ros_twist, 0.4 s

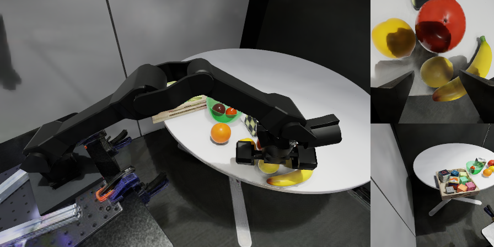R 459 -320 45, 38 4 -92, 57 -80 20, 76. Camera 73 -383 501, 47 53 -70, 75 -66 0

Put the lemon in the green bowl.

twist: {linear: {x: 0.006, y: -0.002, z: -0.022}, angular: {x: 0.01, y: 0.00, z: 0.03}}
gripper: {position: 0.071}
